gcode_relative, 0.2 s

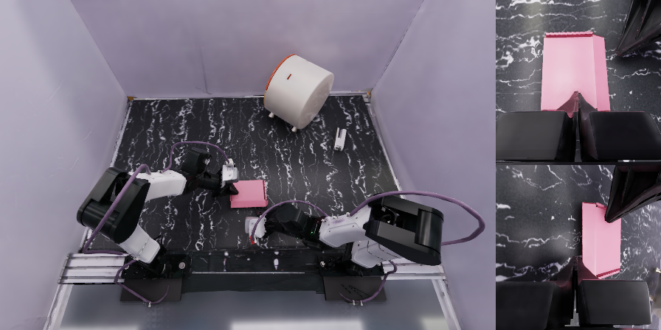R 166 -14 38, 38 79 -48, 77 2 64, 0. L 243 61 45, 0 -88 -47, -100 -1 1, 0. Camera -127 16 856, 51 0 -86, -1 -100 0

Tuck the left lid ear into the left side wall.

T1 G91 G1 X-0.6 Y4.3 Z-3.2 A-3.5 B-3.9 C-3.1 S0.0
